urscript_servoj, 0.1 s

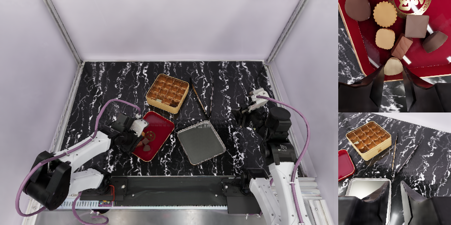R joints -1 32 37 -20 -25 -6, 248 -238 247, 88 41 -25, 43 -90 0, 22. L joints -28 66 28 -30 5 10, 179 205 24, 31 -25 -92, -64 -77 0, 30. Camera -186 22 938, 52 0 -86, 1 -100 0
servoj([-0.0121, 0.5661, 0.6394, -0.3514, -0.4333, -0.1092]) # right
rq_move(190) # right
servoj([-0.4938, 1.1439, 0.4917, -0.5202, 0.0794, 0.1815]) # left
rq_move(166) # left

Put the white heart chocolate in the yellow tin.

rq_move(191) # right
servoj([-0.4823, 1.1410, 0.7062, -0.7290, 0.0714, 0.1676]) # left
rq_move(185) # left
